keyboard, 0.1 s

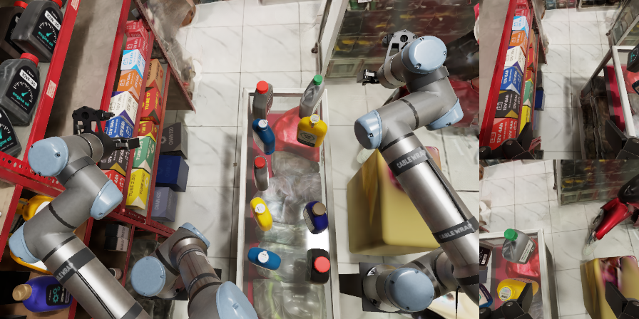R 339 850 545, 4 92 38, 99 2 -15, 88. L -426 811 370, 3 87 49, 100 -1 -3, 88. Camera 1246, -9 93 35, 100 10 0

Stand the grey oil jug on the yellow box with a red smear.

R> a12 f11 w12 e1
